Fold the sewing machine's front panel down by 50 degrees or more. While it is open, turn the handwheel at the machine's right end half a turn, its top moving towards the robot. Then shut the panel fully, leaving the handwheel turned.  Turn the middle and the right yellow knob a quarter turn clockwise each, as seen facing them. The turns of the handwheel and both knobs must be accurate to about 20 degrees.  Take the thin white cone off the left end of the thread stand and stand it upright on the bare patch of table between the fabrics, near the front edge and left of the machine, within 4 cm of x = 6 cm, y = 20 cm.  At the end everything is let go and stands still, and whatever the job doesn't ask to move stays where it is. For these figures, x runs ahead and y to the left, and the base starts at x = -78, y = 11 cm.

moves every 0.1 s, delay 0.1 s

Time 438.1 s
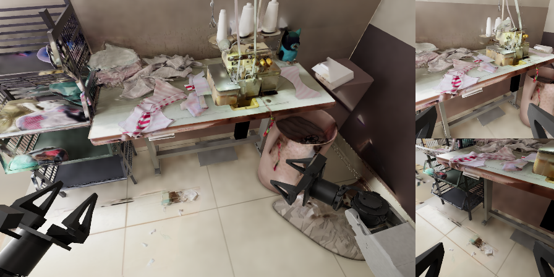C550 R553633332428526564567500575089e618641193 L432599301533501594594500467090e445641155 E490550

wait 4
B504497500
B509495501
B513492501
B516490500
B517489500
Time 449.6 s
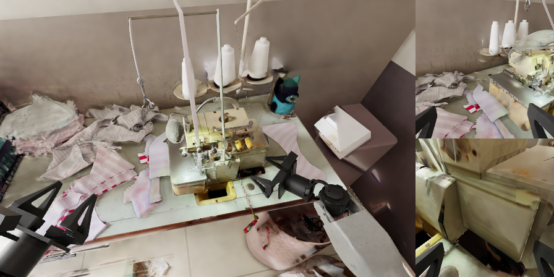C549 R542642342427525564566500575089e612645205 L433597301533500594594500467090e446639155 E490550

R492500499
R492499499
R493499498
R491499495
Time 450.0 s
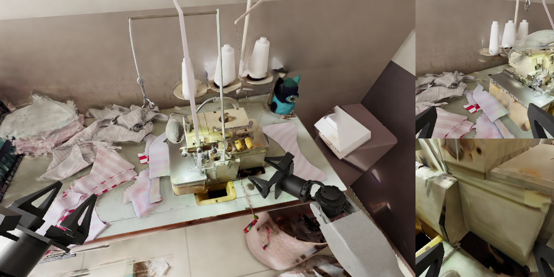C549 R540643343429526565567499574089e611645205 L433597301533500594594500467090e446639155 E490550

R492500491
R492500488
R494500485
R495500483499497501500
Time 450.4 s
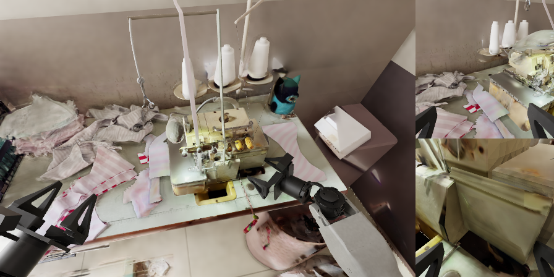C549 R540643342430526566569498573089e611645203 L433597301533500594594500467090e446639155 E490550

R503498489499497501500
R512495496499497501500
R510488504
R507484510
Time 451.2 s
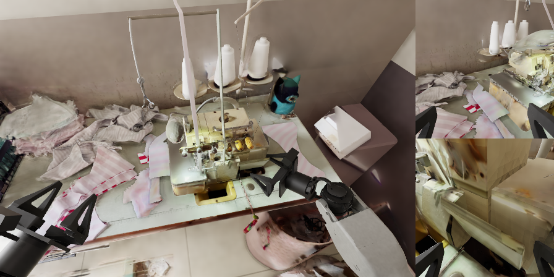C549 R540636341427526564566500575090e612644204 L433597301533500594594500467090e446639155 E490550

R497501477
R502510472
R503517470
R503521472
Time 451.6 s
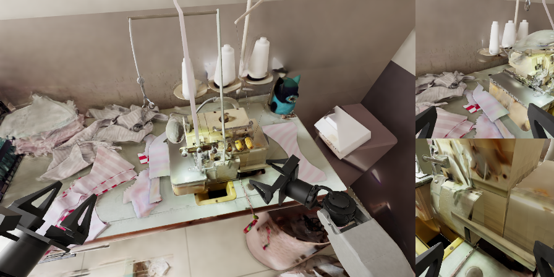C549 R539636334428525564567499575090e613643198 L433597301533500594594500467090e446639155 E490550

R522504488
R542486503
R545479520499494496500
R531486523499487494500
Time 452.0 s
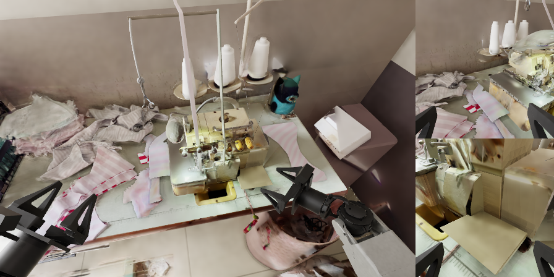C549 R549636330427526563565500576090e617639193 L433597301533500594594500467090e446639155 E490550

R515493518499489495500
R518496523499491494500
R510498514498492496500
R513501520497489494500
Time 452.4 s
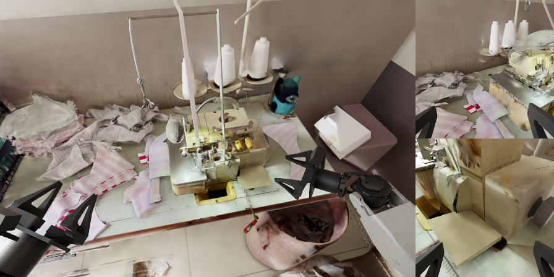C549 R556633337420532550552498585090e630636207 L433597301533500594594500467090e446639155 E490550

R512497518499492496500
R515496524499489494500
R511496517499492496500
R514497521499489495500
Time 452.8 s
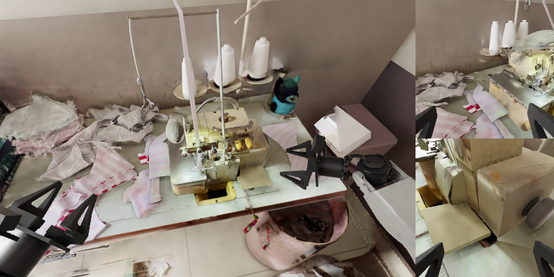C549 R560633343415538537539499592090e638632220 L433597301533500594594500467090e446639155 E490550

R512494518500492496500
R513497522499490495500
R512495518500492496500
R513497521499491495500
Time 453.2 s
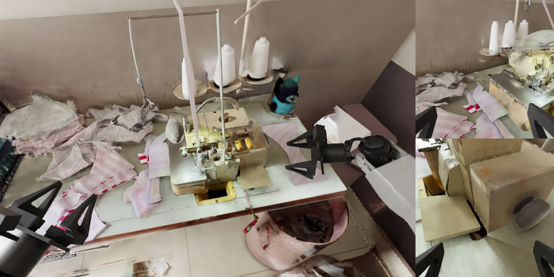C549 R563633348413543524526499597090e644626233 L433597301533500594594500467090e446639155 E490550

R513495519499492495500
R509495521498491495500
R506495519497493496500
R505496521497493496500
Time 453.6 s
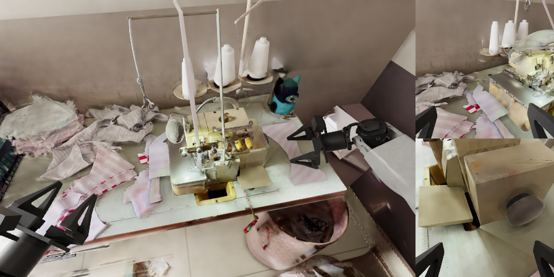C549 R566632354413548511513502599090e646621246 L433597301533500594594500467090e446639155 E490550

R505495519497493496500
R501497523492492494500
R496497527487491492500
R492498531482489490500e480478566
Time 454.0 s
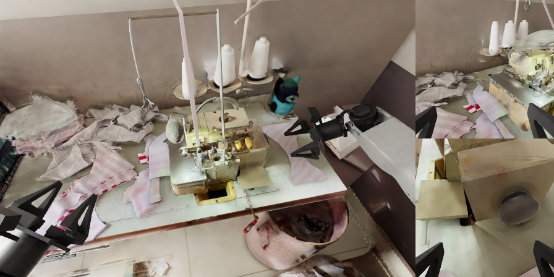C549 R567633359415553497503510600090e645617258 L433597301533500594594500467090e446639155 E490550

R489498535479488489500e473473576
R487498540476486488500e465466585
R484497544473484486500e455460594
R482497548470482485495e454438606
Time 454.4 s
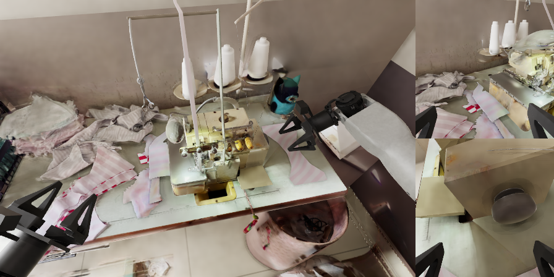C549 R565635365420558482495523597090e641613271 L433597301533500594594500467090e446639155 E490550

R480496552468480483495e453404621
R482496546469482484500e458403611
R485496541470485484500e461405602
R492494538474488485500e467410591
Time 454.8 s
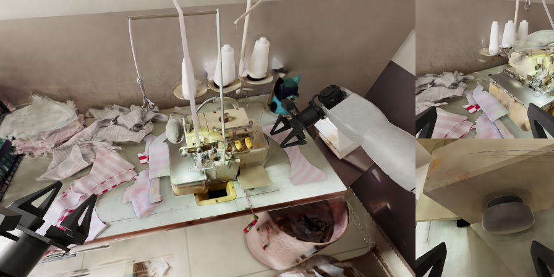C549 R559638368425558468488536592084e636608283 L433597301533500594594500467090e446639155 E490550

R498493536478490485500e472414580
R504491534482492486500e477422569
R509489532485495487500e480430559
R513487531488497488500e484438549
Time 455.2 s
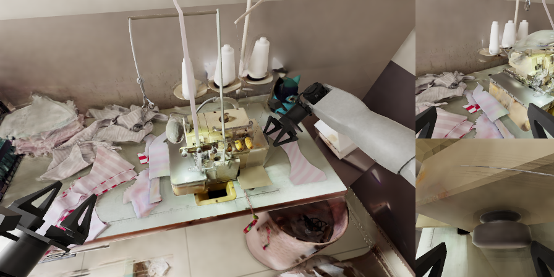C549 R554640369430556455482547586084e632600293 L433597301533500594594500467090e446639155 E490550

R515486528491498490500e488447540
R514486525494499492500e490457531
R512486521497500494500e493467523
R509487516499500496500e496478514
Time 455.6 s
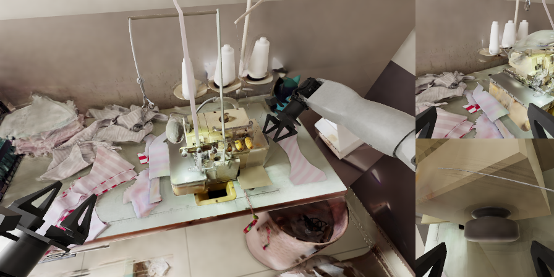C549 R556640373435556449484556581084e629591302 L433597301533500594594500467090e446639155 E490550

R504489511
R500494504
hold
R499502499
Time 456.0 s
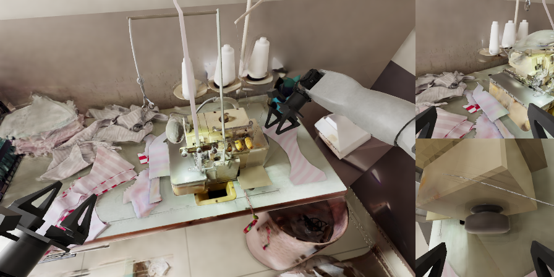C549 R558636377436558449485556582084e628586305 L433597301533500594594500467090e446639155 E490550

hold
hold
hold
hold
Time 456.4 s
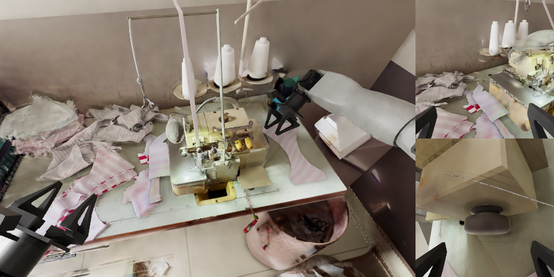C549 R557636377437558449485556582084e628586305 L433597301533500594594500467090e446639155 E490550

hold
R493505495498500500500
R486510490497500500500
R484512488495500499493
R485511489495500499493e496498503
R488508492495500499494e497494505
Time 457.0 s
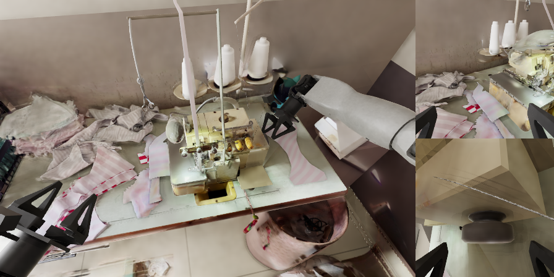C549 R554640374437555446485560579079e627587305 L433597301533500594594500467090e446639155 E490550

R492505495496500499500
R493499499497501500500
R495501497
R498502498499501499479e501494502
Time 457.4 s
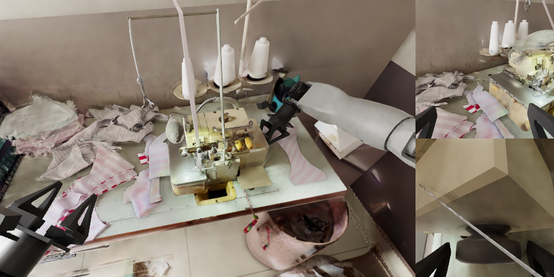C549 R550643371438553443486564575076e626587306 L433597301533500594594500467090e446639155 E490550

R500501499499500500479e501493502
R500499501500500499489
R500497502501500500492
R501498501501500500492
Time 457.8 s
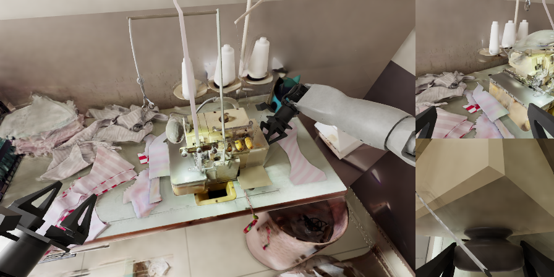C549 R549644370437552442486566574062e626586306 L433597301533500594594500467090e446639155 E490550

R501498501500500500492
R500499501507500501490
R499499501514500502490
R500499501521500504490
R501500501524501505490
R501500501527501505490
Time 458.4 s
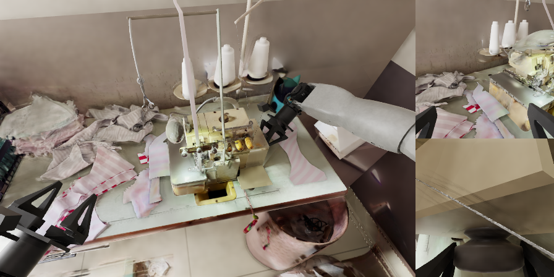C549 R549644370436561453484549586062e633585302 L433597301533500594594500467090e446639155 E490550

R502500501528501505490
R503500500527501505490
R503500500527501505490
R503501500527501505490
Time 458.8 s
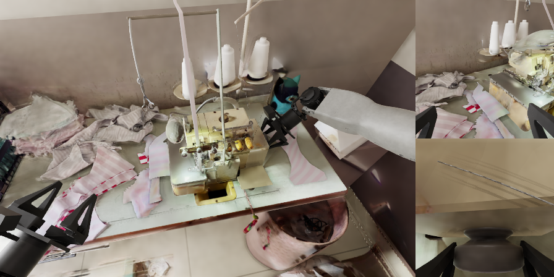C549 R549644370431569479481511598062e644583293 L433597301533500594594500467090e446639155 E490550

R502501499527501506490
R502501499527501505490
R502500500527501505490
R502501500526501505490
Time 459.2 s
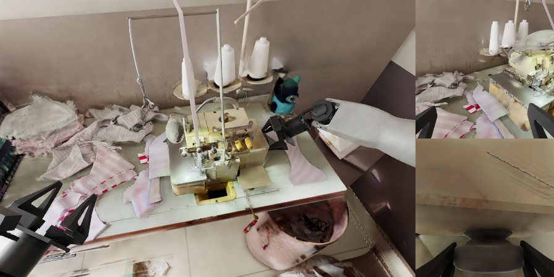C549 R549644371426567506482471594062e653582284 L433597301533500594594500467090e446639155 E490550

R502501499526501505490
R502501499525501505490
R502502499523501505490
R502503498516500503490e506507486
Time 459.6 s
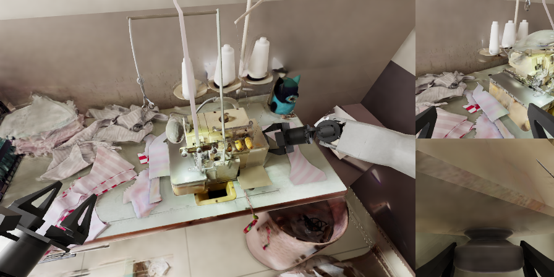C549 R549644371422555529485438577062e659582276 L433597301533500594594500467090e446639154 E490550

R502502498510500502490e503507490
R502503498504500501514
R501502499501501501512
R500502499500501500510
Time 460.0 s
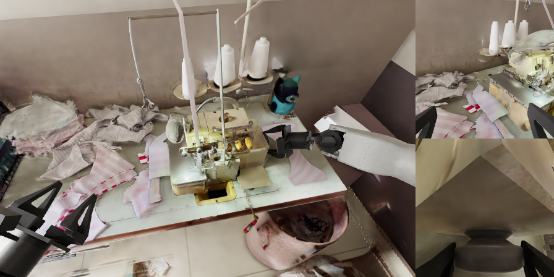C549 R549644371420548536487427568068e660583273 L433597301533500594594500467090e446639154 E490550

R500502499
R501502499
hold
R505496496494500499505
R510491494489500498505
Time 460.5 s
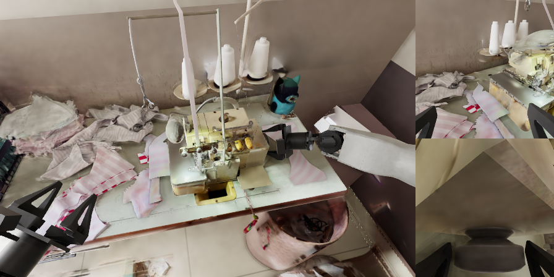C549 R549645371420549536487429569074e660583273 L433597301533500594594500467090e446639154 E490550

R511488497480500496506
R509489501472500494500
R504491506466500493500
R498491510465501494500
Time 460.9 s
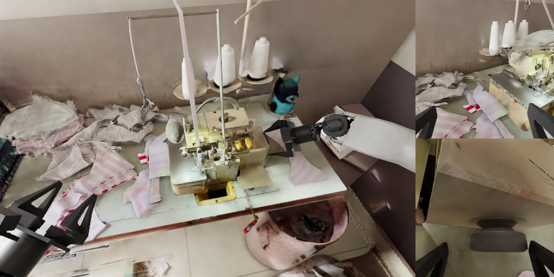C549 R554642368424563516483457589081e659581276 L433597301533500594594500467090e446639155 E490550

R492491511466501495500
R492492511467500495500
R493496510469500495500
R493497511471500495500e462511532
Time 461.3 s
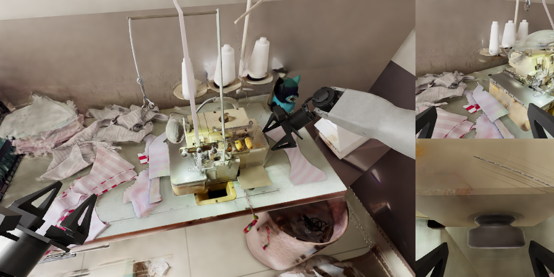C549 R554640370430569482482507598081e648583289 L433597301533500594594500467090e446639155 E490550

R492498509475500495500e464510528
R491501507477501496500
R493503503480500497500
R494503504483500497500
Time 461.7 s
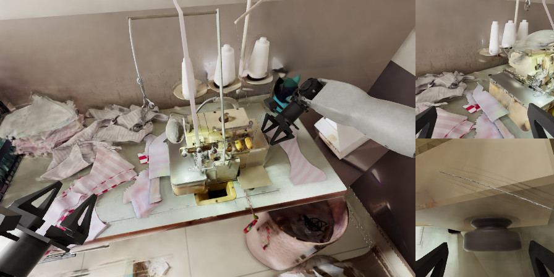C549 R552641371435563458483543589081e636586299 L433597301533500594594500467090e446639155 E490550

R494502502487500498495
R493503501489501498495
R495503498491500498495e489494510
R496504498492500498500e491491510
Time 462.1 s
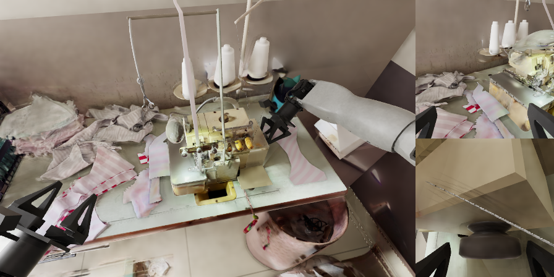C549 R551643371437556446485559579075e628587304 L433597301533500594594500467090e446639155 E490550

R497500500495500499500
R497496502497501500500
R498498500499500500480
R499500500499500500480
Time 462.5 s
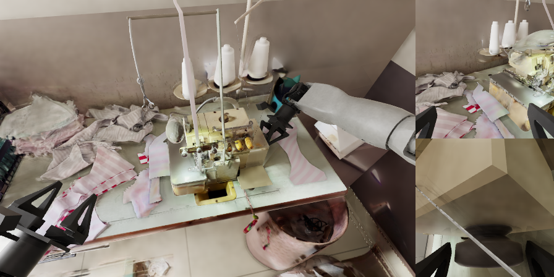C549 R550644370438553443487565575069e626585306 L433597301533500594594500467090e446639155 E490550

R499499500500500501490
R499499500500500501493
R500499500500500500493
R500499500500500500492
R500499501507500502490
R500500501514500503490
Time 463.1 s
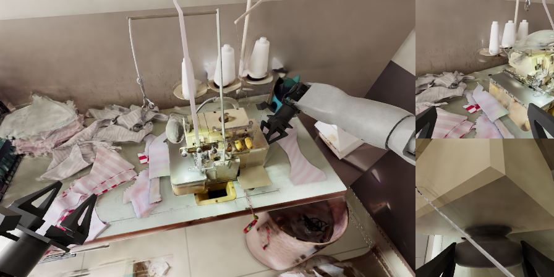C549 R550644370438554443487565575062e627585306 L433597301533500594594500467090e446639155 E490550

R498500500521500504490e527489487
R501500500524500505490e531489483
R501500501527500505490
R500500500528500505490
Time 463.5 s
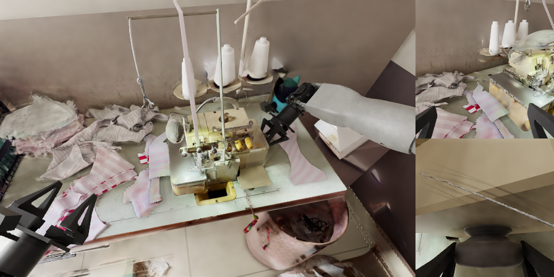C549 R550644370434563459484541590062e636582300 L433597301533500594594500467090e446639155 E490550

R501501500529500505490
R500500500528500505490
R500501500528500505490
R501501500528500505490
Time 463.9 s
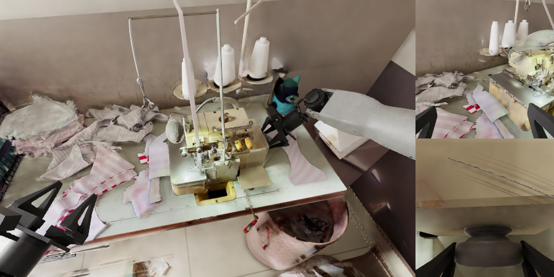C549 R550644371429569485482502598062e647581291 L433597301533500594594500467090e446639155 E490550

R501501500529500505490
R501502500528500505490
R501502500528500504490e516505476
R500502499527500504490e514507477
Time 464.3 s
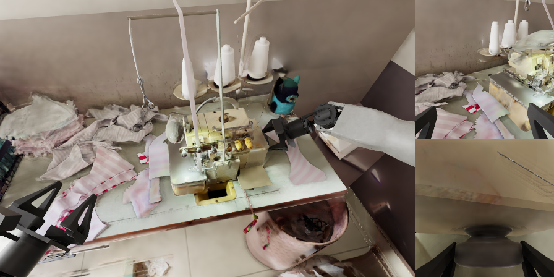C549 R550644371424564512483463591062e656580282 L433597301533500594594500467090e446639155 E490550

R500503499527500505490
R500505498525500505490
R500505498516501503490
R500503499511501501490
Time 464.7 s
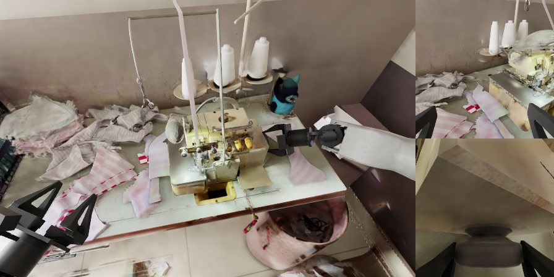C549 R550644371420551532486432572062e660581275 L433597301533500594594500467090e446639154 E490550

R500503500505501500490
hold
hold
hold
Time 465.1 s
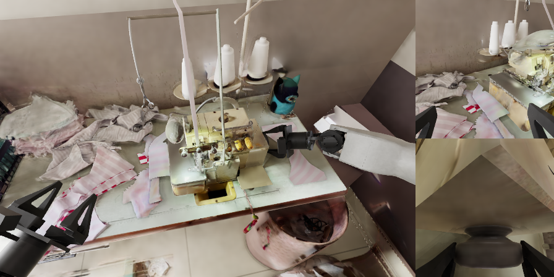C549 R550644371420548536487427568062e660582274 L433597301533500594594500467090e446639154 E490550

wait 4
R500502500500500500514
R500502500500500500514
R500501500500500499511
hold
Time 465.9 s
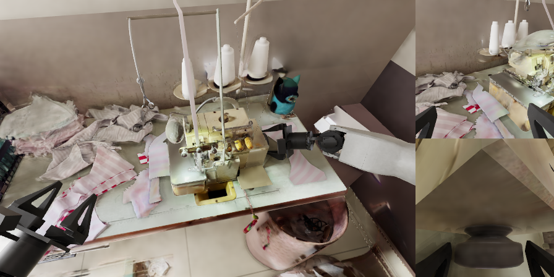C549 R550644371420547537488427568074e660582274 L433597301533500594594500467090e446639154 E490550

hold
hold
R507496497498500500506
R513491494496500499506
R522484491488500498500
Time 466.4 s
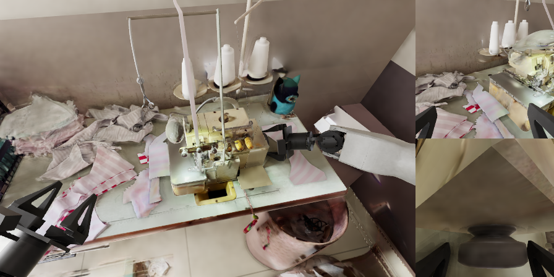C549 R550644370420549535487429569078e661581273 L433597301533500594594500467090e446639154 E490550

R529478491481500496500
R524483486483507501495
R514490482488515508495
R506503468488516511492
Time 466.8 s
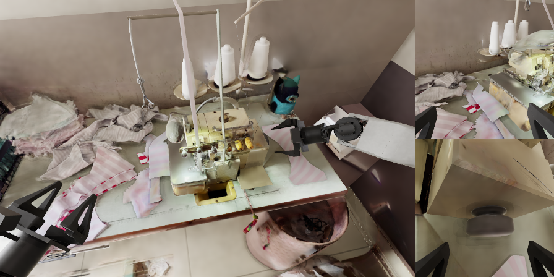C549 R558636367421554530493445583077e665575269 L433597301533500594594500467090e446639154 E490550

R506514461486516510495
R506511463487517511492
R506507465487517511495
R506507466487516510493
